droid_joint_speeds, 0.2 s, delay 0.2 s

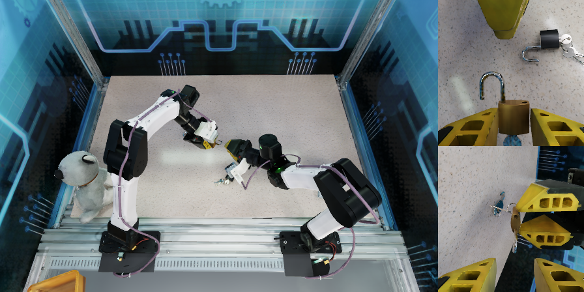R joints 32 88 29 38 -22 -107, 306 -33 118, 52 78 -34, 6 36 93, 27. L joints -24 120 98 -63 40 96, 337 35 102, -21 -60 -77, -86 49 -14, 24. Camera -177 -7 949, 51 1 -86, 0 -100 -1

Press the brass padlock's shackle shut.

[0.00, 0.00, 0.00, 0.00, 0.00, -0.02, 0.72, 0.00, 0.00, 0.00, 0.00, 0.00, 0.00, 1.00]
